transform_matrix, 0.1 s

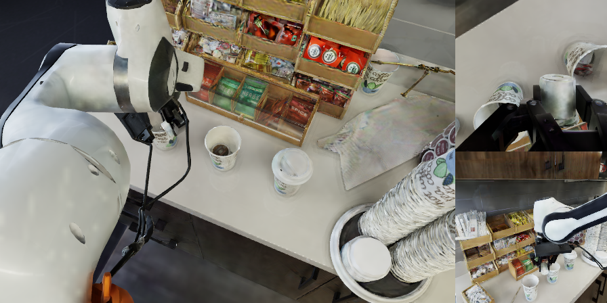R 513 228 177, 2 -2 -100, 43 90 -1, 41. Camera 196 -82 848, 41 22 -88, 46 -89 0
matrix: -0.904 0.426 0.021 0.513 0.426 0.905 -0.017 0.228 -0.027 -0.007 -1.000 0.177; gripper: 0.041

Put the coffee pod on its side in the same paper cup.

matrix: -0.893 0.451 -0.003 0.526 0.451 0.893 -0.003 0.188 0.001 -0.004 -1.000 0.179; gripper: 0.001
